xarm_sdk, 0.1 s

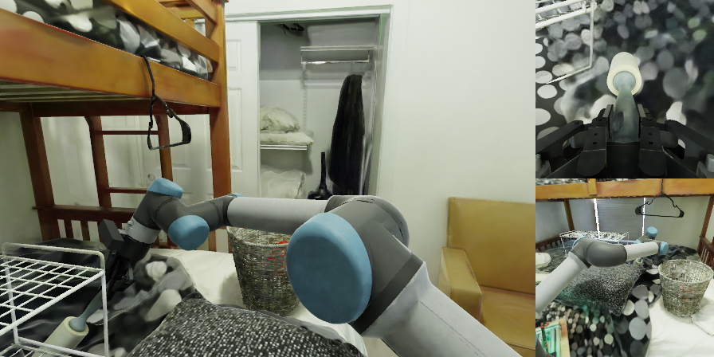R 790 544 189, 12 53 -84, 95 18 25, 25. Camera 54 511 592, 85 -49 -20, -50 -87 -1
arm.set_servo_cartesian([789.9, 543.8, 188.6, 163.7, -29.1, 108.5])
arm.set_gripper_position(250)

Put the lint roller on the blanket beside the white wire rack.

arm.set_servo_cartesian([795.4, 500.8, 157.7, 165.4, -15.9, 113.9])
arm.set_gripper_position(2)
